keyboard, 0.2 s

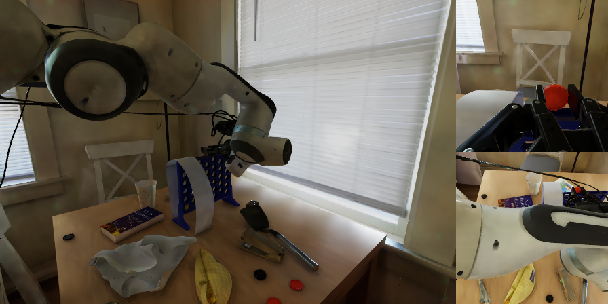R -81 186 850, -72 11 68, 69 2 72, 31. Camera 461, 0 23 97, 100 1 0

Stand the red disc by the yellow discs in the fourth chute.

> f4 x31
